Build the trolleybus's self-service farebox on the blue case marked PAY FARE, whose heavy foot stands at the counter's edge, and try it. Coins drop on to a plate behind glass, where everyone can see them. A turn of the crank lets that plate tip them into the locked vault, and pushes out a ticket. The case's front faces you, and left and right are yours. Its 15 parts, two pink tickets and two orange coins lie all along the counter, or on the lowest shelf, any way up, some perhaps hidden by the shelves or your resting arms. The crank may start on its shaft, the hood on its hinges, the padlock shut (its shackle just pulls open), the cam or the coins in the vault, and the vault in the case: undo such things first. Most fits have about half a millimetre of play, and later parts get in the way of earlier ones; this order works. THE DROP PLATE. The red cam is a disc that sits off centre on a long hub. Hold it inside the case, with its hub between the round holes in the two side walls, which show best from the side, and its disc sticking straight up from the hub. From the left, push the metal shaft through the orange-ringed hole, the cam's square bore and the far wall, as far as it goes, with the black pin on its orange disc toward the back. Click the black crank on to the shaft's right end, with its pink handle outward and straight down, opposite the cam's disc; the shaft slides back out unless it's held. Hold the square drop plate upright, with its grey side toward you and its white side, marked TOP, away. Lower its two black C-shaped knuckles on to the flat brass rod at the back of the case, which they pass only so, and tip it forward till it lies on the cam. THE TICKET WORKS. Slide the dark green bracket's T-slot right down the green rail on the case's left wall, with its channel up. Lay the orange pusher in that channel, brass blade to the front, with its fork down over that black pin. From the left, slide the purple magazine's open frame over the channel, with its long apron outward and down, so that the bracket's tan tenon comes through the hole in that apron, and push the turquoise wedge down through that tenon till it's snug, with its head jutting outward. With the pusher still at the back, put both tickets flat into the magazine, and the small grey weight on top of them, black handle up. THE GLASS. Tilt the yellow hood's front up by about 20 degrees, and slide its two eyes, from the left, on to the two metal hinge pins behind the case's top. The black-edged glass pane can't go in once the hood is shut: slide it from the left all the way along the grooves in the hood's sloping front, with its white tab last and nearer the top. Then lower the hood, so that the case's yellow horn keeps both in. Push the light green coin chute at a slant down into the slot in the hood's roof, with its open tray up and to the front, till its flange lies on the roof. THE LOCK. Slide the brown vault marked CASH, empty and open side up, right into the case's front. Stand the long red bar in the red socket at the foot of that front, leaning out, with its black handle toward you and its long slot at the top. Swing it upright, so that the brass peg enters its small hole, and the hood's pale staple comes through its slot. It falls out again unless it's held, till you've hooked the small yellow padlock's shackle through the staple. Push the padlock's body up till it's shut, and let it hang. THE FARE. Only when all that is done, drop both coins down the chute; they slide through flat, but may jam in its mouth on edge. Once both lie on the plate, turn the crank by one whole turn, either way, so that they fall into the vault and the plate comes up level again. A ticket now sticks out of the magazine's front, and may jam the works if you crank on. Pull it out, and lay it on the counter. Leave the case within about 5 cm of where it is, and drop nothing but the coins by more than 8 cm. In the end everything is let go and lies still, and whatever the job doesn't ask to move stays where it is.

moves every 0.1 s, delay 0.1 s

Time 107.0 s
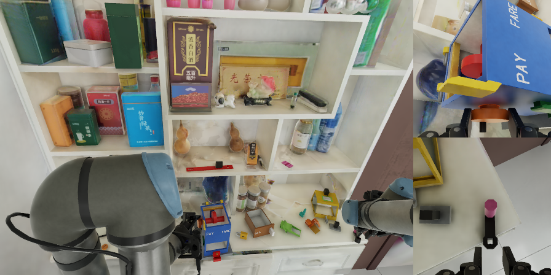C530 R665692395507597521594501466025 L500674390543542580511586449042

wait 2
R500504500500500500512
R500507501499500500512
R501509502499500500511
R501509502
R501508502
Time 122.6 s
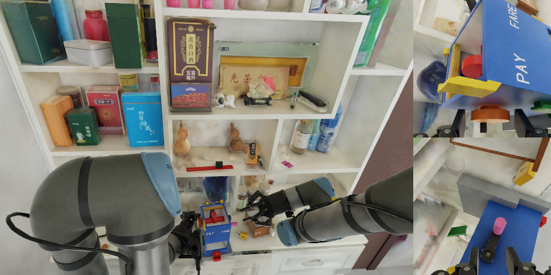C530 R542671398419558508521542412033 L500674390544541580510586450056

hold
hold
hold
R500501500502499499500
R502504498509497496500
R506509495519495491500
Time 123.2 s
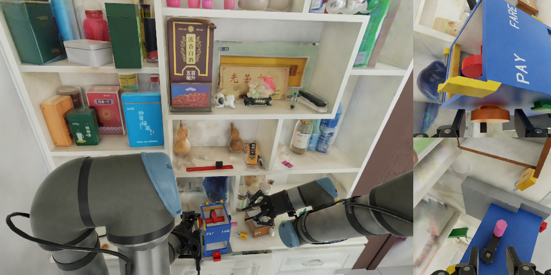C530 R543671398420559510523545414033 L500674390544541580510586450056

R510511493528492486500
R514511492535490481500
R518508493538489478500
R523505493539489477500
R526500494538489477500
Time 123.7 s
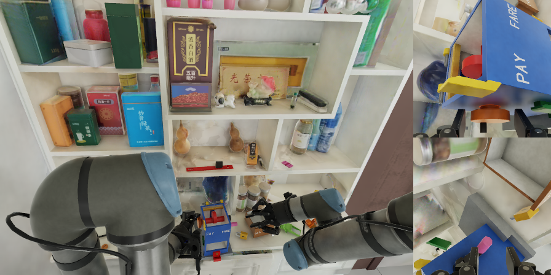C530 R549676395433568531548571448033 L500674390544541580510586450056

R527496495535490478500
R525493496530492480500
R521493497522494484500
R514494497514497489500
R506497499506499495500
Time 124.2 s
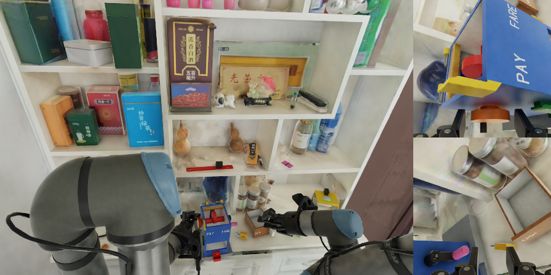C530 R560674393447565555573567490033 L500674390544541580510586450056

hold
hold
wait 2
R502503501501499498500
R506510501504497492500
R512519502508494484500
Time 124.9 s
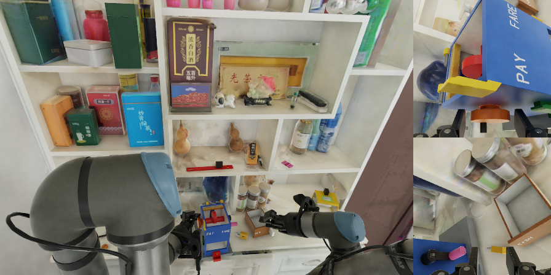C530 R561674393450565557576565494033 L500674390544541580510586450056

R518527502510491476500
R523531503512489471500
R526531502512488468500
R527528501512487468500
R526522500509488470500
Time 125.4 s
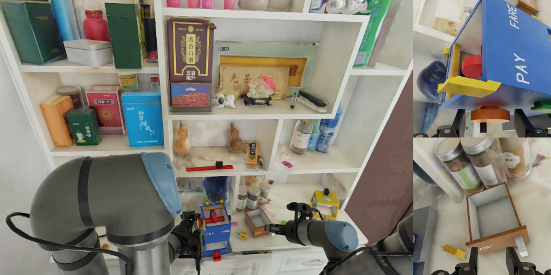C530 R570686395468570563594529516033 L500674390544541580510586450056

R521516499507490476500
R514510499504493484500
R506505499502497493500
R502501500
hold
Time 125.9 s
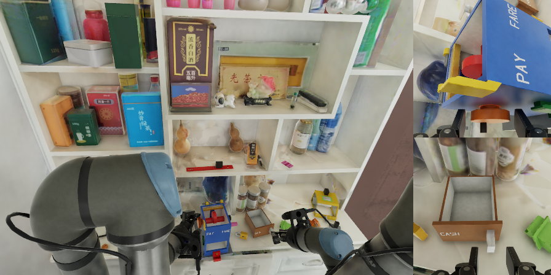C530 R577691395480572566596500529033 L500674390544541580510586450056

hold
hold
R500503502
R499505504
R498507506
R498506506
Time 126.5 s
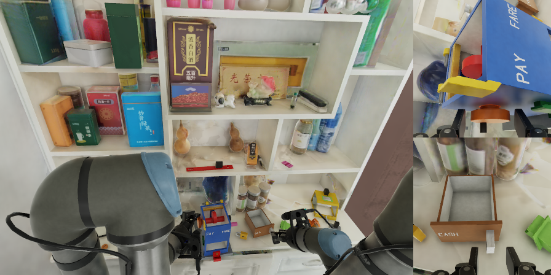C530 R577693395480572567596500529033 L500674390544541580510586450056

R498506506
R498505505
R498505504
R499504504
R499503503
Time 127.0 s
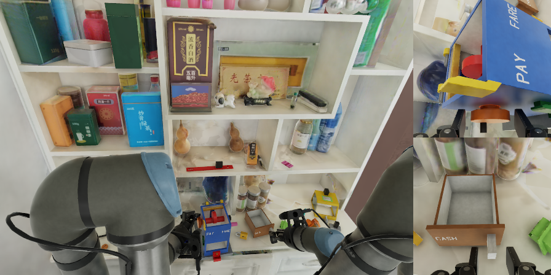C530 R576695398480572567596500529033 L500674390544541580510586450056

R499503503
R499503502
R499503503
R499502503
R499502503
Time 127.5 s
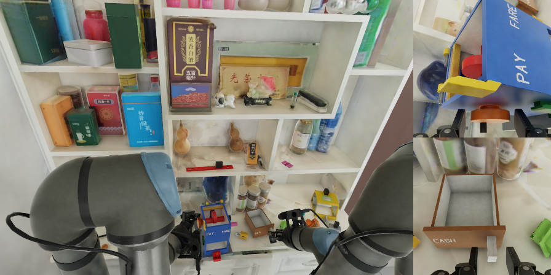C530 R576696399480572567596500529033 L500674390544541580510586450056

R499502502
R499502502
R499502502
R500502502
R500502502
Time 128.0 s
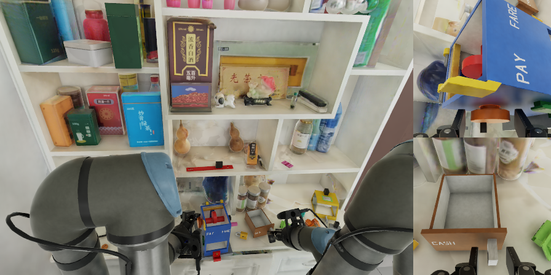C530 R576697400480572567596500529033 L500674390544541580510586450056

R499502502
R499502502
R499503502
R499502502
R499502502
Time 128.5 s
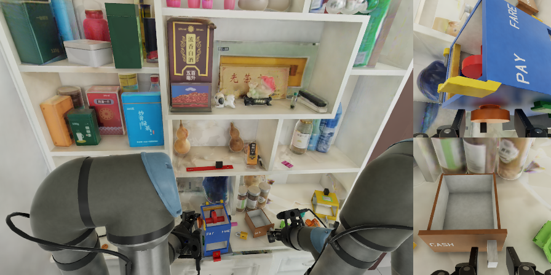C530 R576698401480572567596500529033 L500674390544541580510586450056

hold
hold
hold
hold
R500500500500500500466
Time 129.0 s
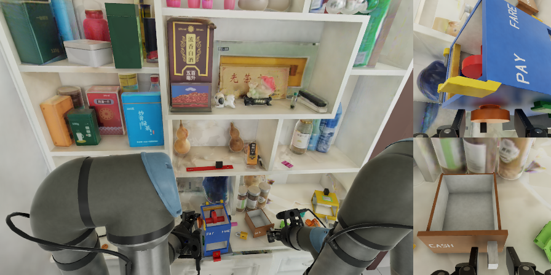C530 R576698401480572567596500529033 L500674390544541580510586450056

R500500500500500500466
R500500500500500500467
R500500500500500500484
R500500500500500500488
R500500500500500500488
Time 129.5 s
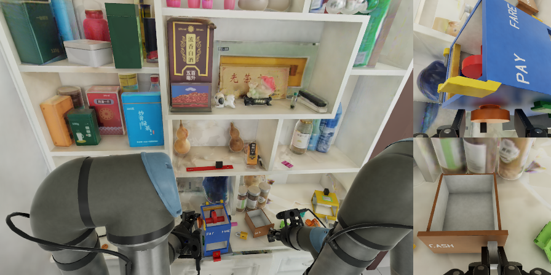C530 R576698401480572567596500529011 L500674390544541580510586450056

R500500500500500500488
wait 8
L493497495499499499500
L480490486499498498500
L476487481499497498500
L485491487
L496497496
hold
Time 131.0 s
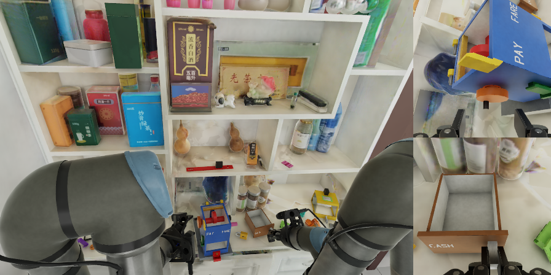C530 R576698401480572567596500529011 L494670385542541581513585449056

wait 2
L491500509499497500500
L466500528497490500500
L433498549494481500500
L412493558493476499500
L412488552493477499500
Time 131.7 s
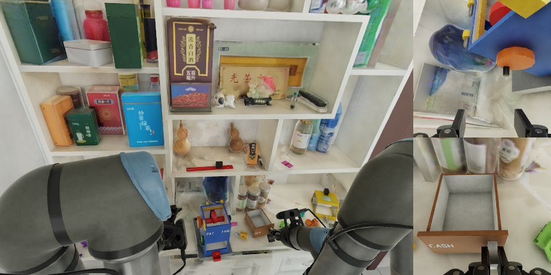C530 R576698401480572567596500529011 L479670396530545584521583448056

L436489534496483499500
L468494515498492500500
L492499503
hold
hold
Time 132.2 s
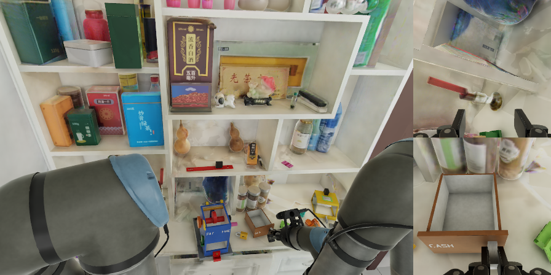C530 R576698401480572567596500529011 L458667407515550586532580448056

hold
L499501502
L495504506497499499500
L489508512494497498500
L484512518491495496500
L481515522489495496500
L479517524487494495500
